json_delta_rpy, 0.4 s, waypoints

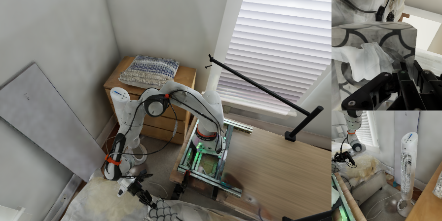R 127 497 43, -95 25 -19, -24 -19 95, 14. Camera -15 659 1118, 25 -58 -78, -92 -40 0

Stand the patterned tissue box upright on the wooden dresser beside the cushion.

{"arm": {"position": {"x": -1.4, "y": -0.8, "z": 17.9}, "rotation": {"roll": 0.6, "pitch": 0.7, "yaw": 0.1}, "grip": 0.00}}
